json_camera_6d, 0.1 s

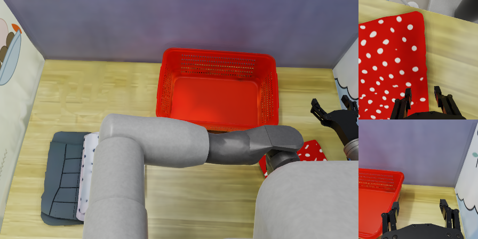R 379 -45 876, -14 -73 67, 99 -12 8, 72. L 271 204 928, 25 56 79, -93 36 4, 41. Camera 980, 0 -45 -89
{"right": {"position": [0.379, -0.045, 0.876], "rotation": [-0.019, -0.671, -0.741, 0.990, -0.117, 0.081], "gripper": 0.072}, "left": {"position": [0.271, 0.204, 0.928], "rotation": [0.263, 0.749, -0.608, -0.933, 0.358, 0.038], "gripper": 0.041}}

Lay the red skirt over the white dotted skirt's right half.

{"right": {"position": [0.379, -0.045, 0.876], "rotation": [-0.019, -0.671, -0.741, 0.990, -0.117, 0.081], "gripper": 0.072}, "left": {"position": [0.277, 0.206, 0.929], "rotation": [0.252, 0.754, -0.607, -0.936, 0.349, 0.046], "gripper": 0.042}}
